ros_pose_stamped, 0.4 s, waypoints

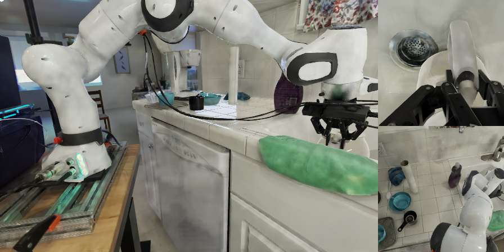R 805 -140 134, 26 15 -95, -52 85 -1, 30. Camera 271 -621 375, 12 95 -28, 99 -14 -4
pose: {position: {x: 0.8048, y: -0.1399, z: 0.1337}, orientation: {x: -0.270, y: 0.951, z: 0.035, w: 0.149}}
gripper: {position: 0.0299}

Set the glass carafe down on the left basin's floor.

pose: {position: {x: 0.7944, y: -0.1514, z: 0.1182}, orientation: {x: -0.266, y: 0.948, z: 0.049, w: 0.165}}
gripper: {position: 0.0001}
